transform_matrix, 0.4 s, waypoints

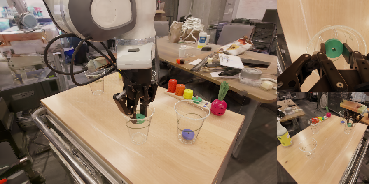R 473 -86 86, 1 -1 -100, 100 -8 1, 36. Camera 216 -332 355, 64 61 -47, 68 -73 -2
matrix: 0.078 0.997 0.006 0.473 0.997 -0.078 -0.007 -0.086 -0.007 0.006 -1.000 0.086; gripper: 0.036

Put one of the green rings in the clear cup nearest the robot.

matrix: 0.081 0.997 0.001 0.473 0.997 -0.081 0.007 -0.083 0.007 0.001 -1.000 0.081; gripper: 0.051
